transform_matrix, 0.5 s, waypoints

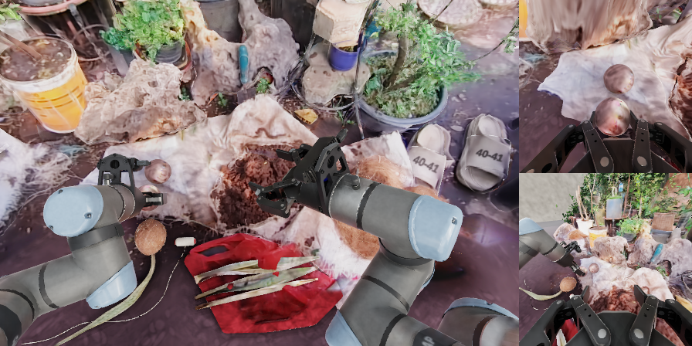R 428 -26 270, 57 68 -47, 77 -64 0, 88. L 456 272 75, 42 0 -91, 1 -100 0, 66. Camera 169 4 761, 45 -4 -89, -5 -100 2
right matrix: 0.303 0.765 0.568 0.428 0.357 -0.644 0.677 -0.026 0.883 -0.003 -0.469 0.270; gripper: 0.088
left matrix: 0.906 0.007 0.424 0.456 0.008 -1.000 0.000 0.272 0.424 0.003 -0.906 0.075; gripper: 0.066

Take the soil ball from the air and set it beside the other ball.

right matrix: 0.304 0.765 0.567 0.428 0.359 -0.644 0.676 -0.026 0.883 -0.002 -0.470 0.270
left matrix: 0.906 0.000 0.424 0.456 0.002 -1.000 -0.003 0.271 0.424 0.003 -0.906 0.063; gripper: 0.083
